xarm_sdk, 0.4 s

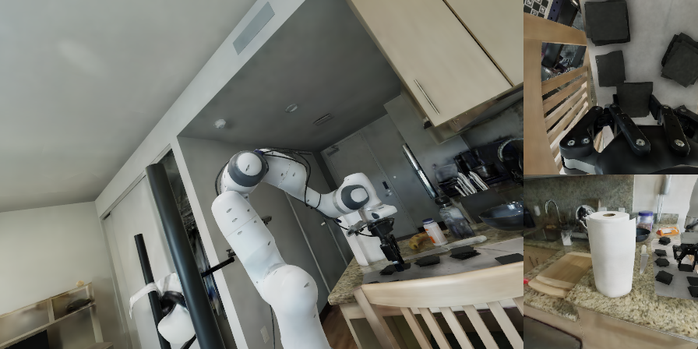R 429 17 46, -4 -2 -100, 86 50 -5, 49. Camera -203 -599 346, 41 89 22, 87 -31 -38
arm.set_servo_cartesian([429.0, 17.0, 46.2, -177.3, 0.1, 120.3])
arm.set_gripper_position(469)

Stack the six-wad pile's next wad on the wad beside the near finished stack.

arm.set_servo_cartesian([380.5, 29.8, 36.9, -179.9, -0.3, 124.9])
arm.set_gripper_position(366)
